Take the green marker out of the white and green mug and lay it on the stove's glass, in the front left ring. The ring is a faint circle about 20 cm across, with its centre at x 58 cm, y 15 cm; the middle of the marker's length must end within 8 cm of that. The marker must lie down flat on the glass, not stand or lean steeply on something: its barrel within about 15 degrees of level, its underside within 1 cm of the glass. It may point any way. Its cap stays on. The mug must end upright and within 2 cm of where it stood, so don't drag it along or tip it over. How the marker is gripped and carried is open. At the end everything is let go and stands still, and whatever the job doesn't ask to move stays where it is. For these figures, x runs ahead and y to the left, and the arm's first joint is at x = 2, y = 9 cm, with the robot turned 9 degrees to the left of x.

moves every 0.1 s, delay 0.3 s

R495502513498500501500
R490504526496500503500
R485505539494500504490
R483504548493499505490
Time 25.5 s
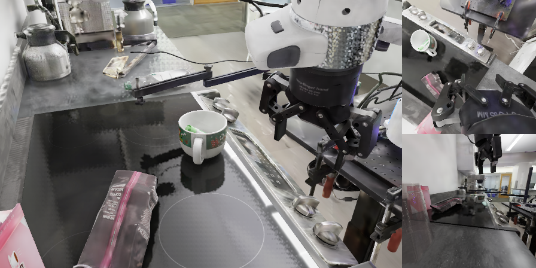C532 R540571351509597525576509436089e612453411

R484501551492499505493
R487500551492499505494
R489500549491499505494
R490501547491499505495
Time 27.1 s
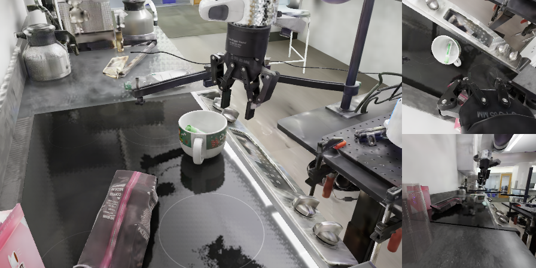C532 R518580403492600497574504433055e619450426

R482512543493499505500
R481514543493498505500
R479515543494498505500
R481510531496499504500
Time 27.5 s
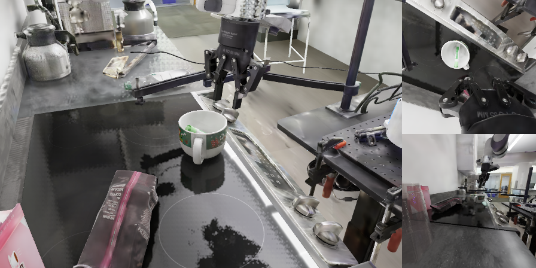C532 R514582416487598488574502433050e617450428

R481511527497499504500
R481512522497499504500
R482513521496499504500
R483513522497499504500
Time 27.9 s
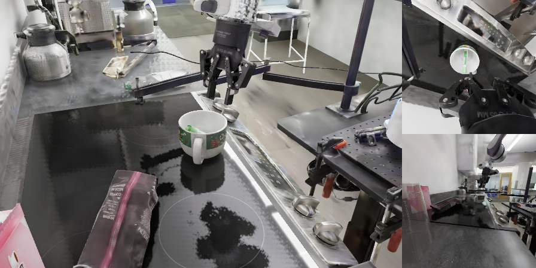C532 R510586426484597482574500433050e612452428

R484511521498499503500
R486509517498499503500
R487506514498499503500
R489506510498499502500
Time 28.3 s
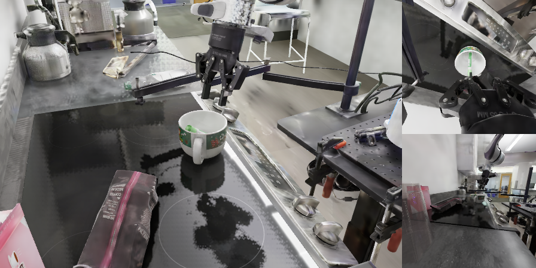C532 R507590432481596478574500433050e607453428

R490506507
R491507505498499502500
R492508504498499502500
R493506503
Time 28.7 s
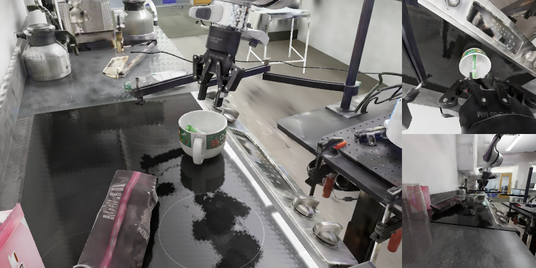C532 R505593435479595477574500433050e603455427

R493503503
R493500501
R493499501
R494499500
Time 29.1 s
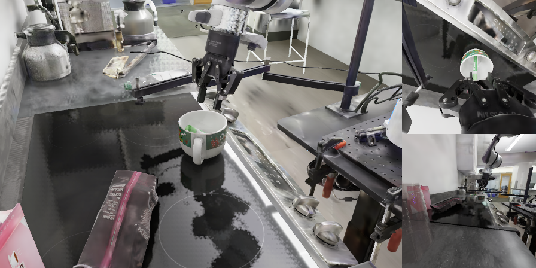C532 R505595435479595476574500433050e601455427

R494499501
R496499501
R497500501
hold
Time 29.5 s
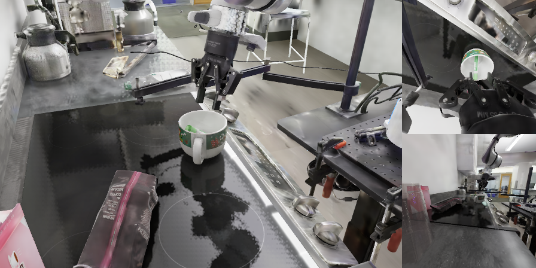C532 R504595435478595476574500433050e601456427

hold
hold
hold
hold
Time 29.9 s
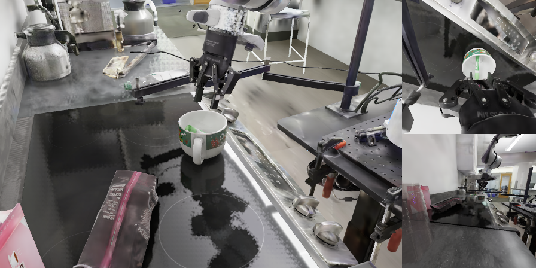C532 R503595436478594476575501433050e600456427

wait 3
R499507498
R498515497500502500500
R496527495500503500500
R494534495501504500500
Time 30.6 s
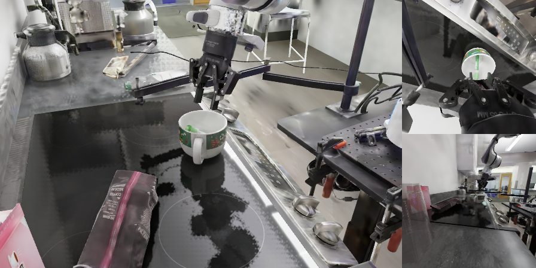C532 R503595435478594475575500433050e599456427

R492533498502504500500
R492530500503503500500
R491525501504502500500
R491520502504501501500
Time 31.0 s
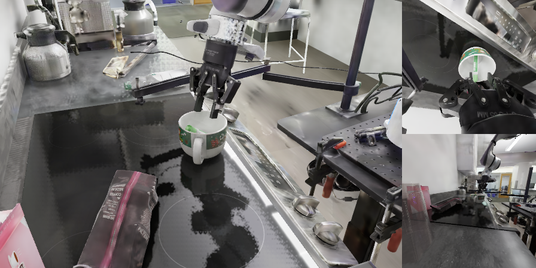C532 R503602432478594473572498431050e595459426

R492516502503501501500
R493514503503501501500
R494512504503501501500
R495510504503501501500
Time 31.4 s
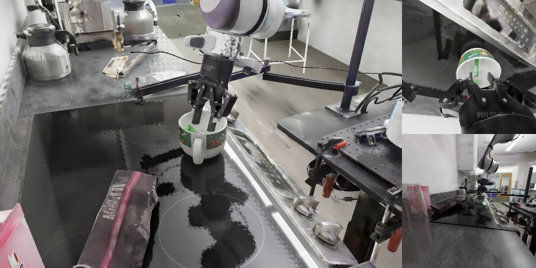C532 R502608431478594474572497430050e589462424

R495510504503501501500
R496510504503501501500
R497508504503501501500
R497506505504501501500
